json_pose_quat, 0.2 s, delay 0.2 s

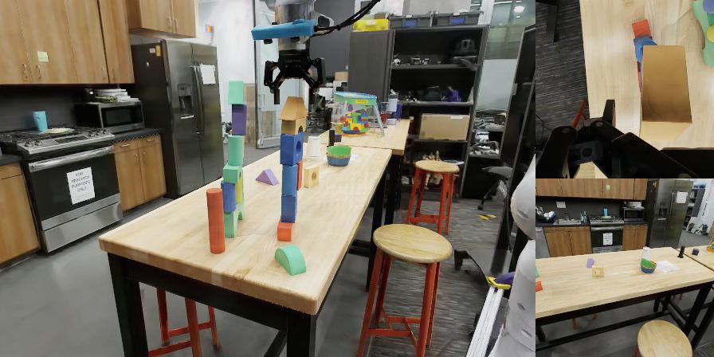R 535 -77 335, -3 1 -100, 97 23 -3, 88. Camera 74 588 394, 61 -74 -29, -77 -63 0
{"arm": {"position": [0.535, -0.077, 0.335], "rotation": [0.014, -0.622, -0.783, 0.005], "gripper": 0.088}}

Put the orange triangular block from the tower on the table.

{"arm": {"position": [0.532, -0.079, 0.327], "rotation": [0.004, -0.622, -0.783, -0.002], "gripper": 0.044}}
